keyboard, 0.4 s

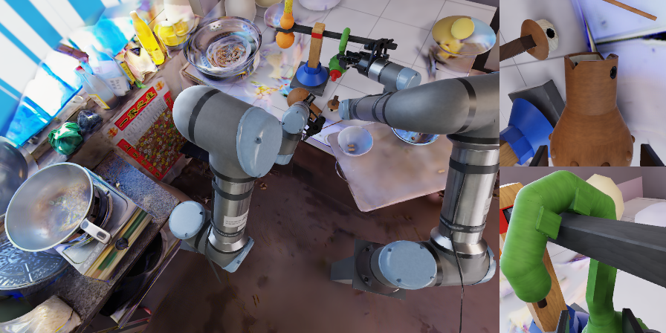R 296 789 835, -48 33 81, 88 20 44, 47. L 122 871 653, 19 70 69, -65 61 -45, 75. Camera 973, -10 91 41, 99 11 0

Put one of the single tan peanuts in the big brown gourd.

R> d11 r9 s20 x1 L> x1
